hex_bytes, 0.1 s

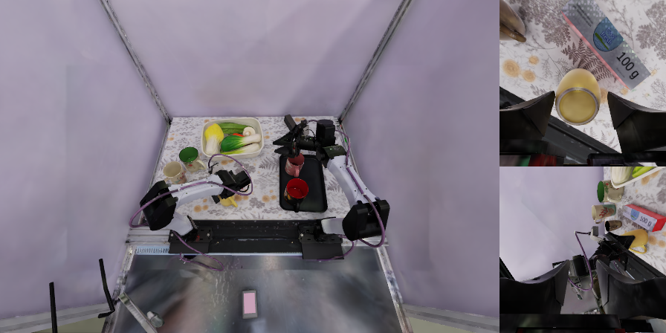R 104 646 476, -90 25 36, 22 97 -12, 46. L -134 886 376, -31 82 48, 83 -1 55, 86. Camera 972, -1 86 51, 100 1 0

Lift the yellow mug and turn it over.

7AD7DD83E8127857EA7888007FC80680E7FC80279B
